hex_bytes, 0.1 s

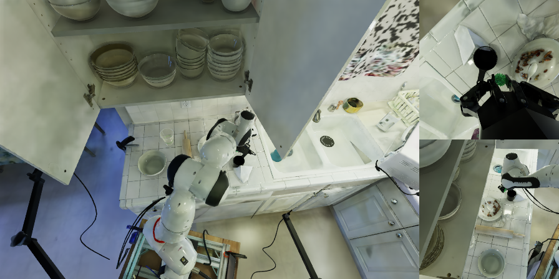R 175 1066 641, -3 100 3, -88 -4 47, 28. Camera 1165, 0 83 56, 100 0 0

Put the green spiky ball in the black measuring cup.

8447BD7F681181B67CFFA
